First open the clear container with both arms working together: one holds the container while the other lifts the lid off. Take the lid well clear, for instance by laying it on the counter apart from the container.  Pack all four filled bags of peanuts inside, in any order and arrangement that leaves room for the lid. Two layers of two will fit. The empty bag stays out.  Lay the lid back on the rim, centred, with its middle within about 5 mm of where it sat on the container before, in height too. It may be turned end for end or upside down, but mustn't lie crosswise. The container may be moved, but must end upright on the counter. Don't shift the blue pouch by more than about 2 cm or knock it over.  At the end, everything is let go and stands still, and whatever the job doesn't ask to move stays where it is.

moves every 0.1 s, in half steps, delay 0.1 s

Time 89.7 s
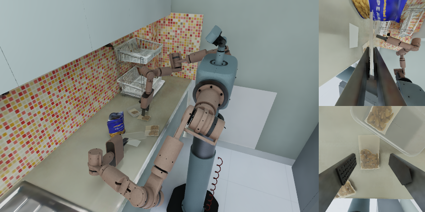C534 R472724556484599506534500594067e535647599 L452705462525533591498406535005e486661346

R504506494
R502506495499498498500
R502506495
R503504497500498500500
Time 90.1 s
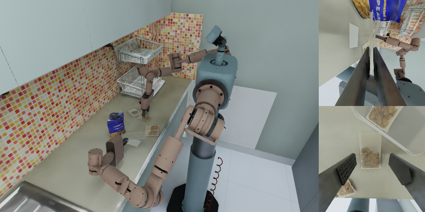C534 R473726555485599506533500594067e535648599 L452705462525533591498406535005e486661346

R503504497
R501504497499498498500
R503504497
R503504497
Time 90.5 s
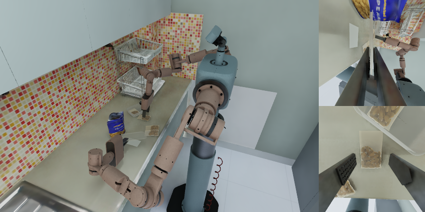C534 R473727554486599505532499595067e535648598 L452705462525533591498406535005e486661346

R500504496498498501500
R500504496
R503504497499498498500
R503504497
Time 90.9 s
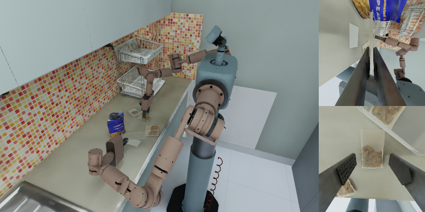C534 R474727553486599504531500595067e536649598 L452705462525533591498406535005e486661346

R503504497500498500500
R500504496
R501502497
hold
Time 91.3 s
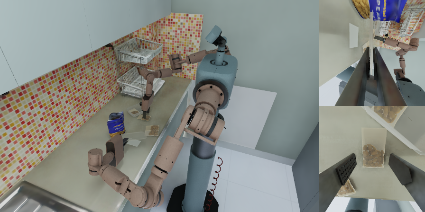C534 R474728553486599504530500595067e536649598 L452705462525533591498406535005e486661346

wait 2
R500506500
R501512502
R501514502499502498500
R501512502499504498500
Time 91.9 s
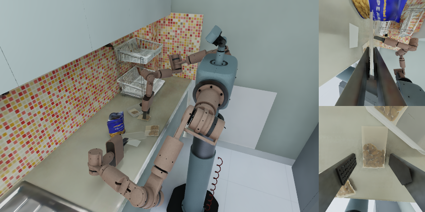C534 R474729552487599504530501595067e536650598 L452705462525533591498406535005e486661346

R501508502
R501508502
R500508500
R500508500
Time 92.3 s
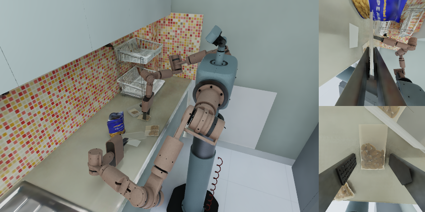C534 R474731553487599504531501595067e536650598 L452705462525533591498406535005e486661346

R500508500
R500506500
R500506500
R500506500
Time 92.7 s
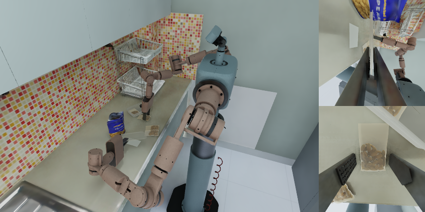C534 R474732553487599503531501595067e536651597 L452705462525533591498406535005e486661346

hold
R500504500
R500504500
R501504502
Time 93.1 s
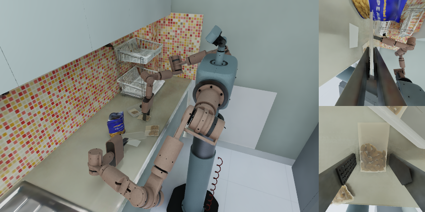C534 R474733553487599503531501595067e536651597 L452705462525533591498406535005e486661346

R500506500
R500506500
R501506502
R500504500
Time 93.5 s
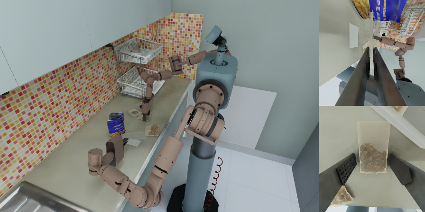C534 R474734553487599503531501595067e537652597 L452705462525533591498406535005e486661346

R500504500
R500504500
hold
hold
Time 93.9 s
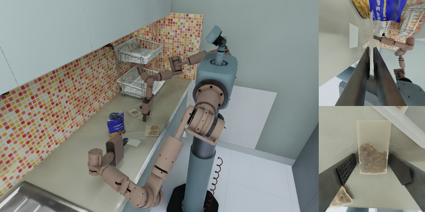C534 R474735553487599503531501595067e537652597 L452705462525533591498406535005e486661346

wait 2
R500500500500500500495
R500500500500500500495
R500500500500500500491
R500500500500500500491
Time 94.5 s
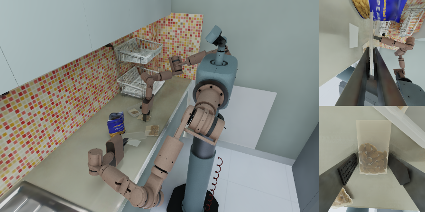C534 R474735553487599503531501595062e537652597 L452705462525533591498406535005e486661346

R500500500500500500491
R501500502500500500491
R500500500500500500491
R500500500500500500491
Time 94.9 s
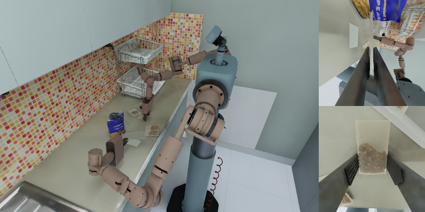C534 R474735553487599503531501595050e537652597 L452705462525533591498406535005e486661346

R500500500500500500491
R500500500500500500491
R500500500500500500495
R500500500500500500495
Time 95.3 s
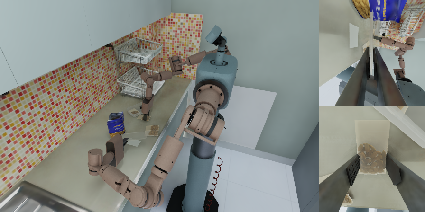C534 R474735553487599503531501595047e537652597 L452705462525533591498406535005e486661346

R500500500500500500495
R500500500500500500505
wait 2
R506492493
R510484487
R511478485
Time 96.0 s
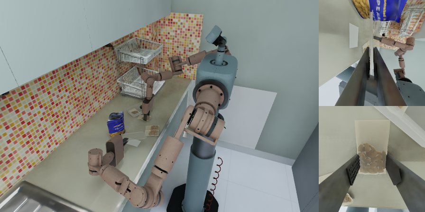C534 R475734552487599504531501595047e537652597 L452705462525533591498406535005e486661346

R511478485
R511478485
R508484488
R504480494
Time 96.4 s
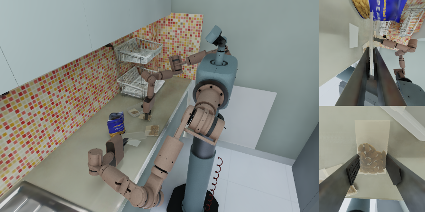C534 R477730549487599504531501595047e536651597 L452705462525533591498406535005e486661346

R501474497
R498470501
R498468501
R500468500
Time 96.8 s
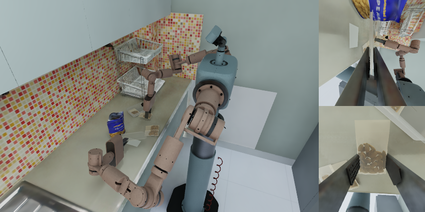C534 R478725549487599504531500595047e535649597 L452705462525533591498406535005e486661346

R500476500
R498490501
hold
hold
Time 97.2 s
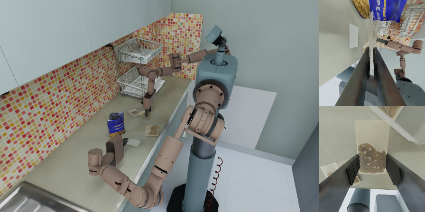C534 R478722549487599504531500595047e535647597 L452705462525533591498406535005e486661346

hold
R484496513501510502500e499500498
R449490555500536504500e500504496
R425492603500562504500e501508497
R434502633500574500500e501510497
R465514628499568496500e502510499
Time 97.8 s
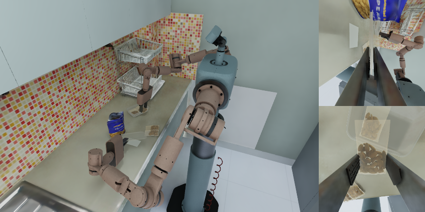C534 R467720563486599508559502581047e535648597 L452705462525533591498406535005e486661346

R491516587498544494500e503508501
R501510536500518496500e500504500
R500504506
hold
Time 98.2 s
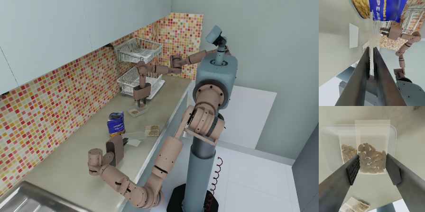C534 R464723578492599511578499562047e535649597 L452705462525533591498406535005e486661346

hold
hold
R500508500
R500518500
R500520500
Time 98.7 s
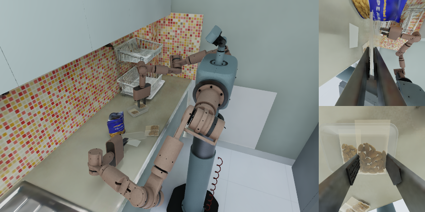C534 R464723578492599511578500562047e535649596 L452705462525533591498406535005e486661346

R500520500
R500518500
R502516499
R500514500
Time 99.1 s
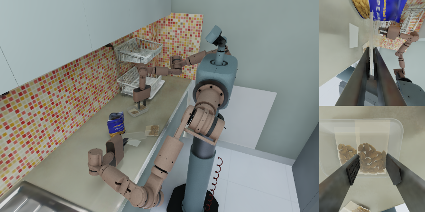C534 R464727578492599511579500562047e535650595 L452705462525533591498406535005e486661346

R500514500
R500512500
R501510502
R501510502
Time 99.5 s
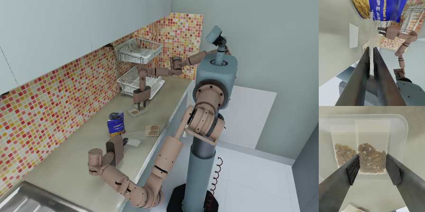C534 R464729578492599511579500562047e535651595 L452705462525533591498406535005e486661346

R502510499
R502508499
R500508500
R500506500
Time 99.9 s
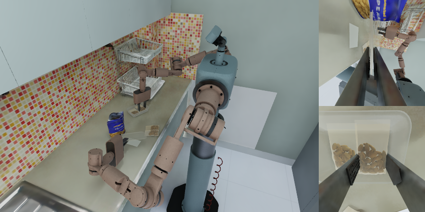C534 R464731578492599511579500562047e536652595 L452705462525533591498406535005e486661346

R500506500
R500506500
R500506500
R500506500
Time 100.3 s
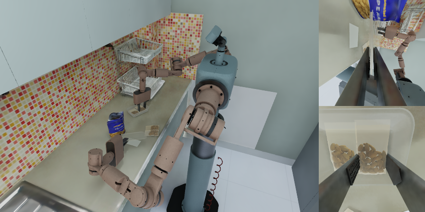C534 R464732578492599511579500562047e536652595 L452705462525533591498406535005e486661346

R500504500
R500506500
R500506500
R500506500
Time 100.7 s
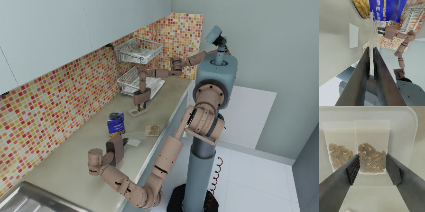C534 R464733578492599511579500562047e536652594 L452705462525533591498406535005e486661346

R500506500
R500504500
hold
hold
